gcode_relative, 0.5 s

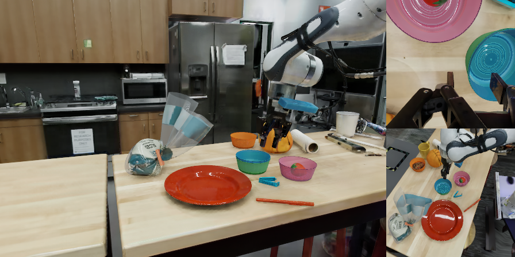R 504 -96 85, 5 20 -98, 24 95 21, 51. Camera -63 645 373, 79 -57 -24, -59 -81 -1

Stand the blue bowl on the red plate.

G91 G1 X-1.0 Y4.5 Z-15.2 A-0.1 B0.0 C-0.4 S24.4
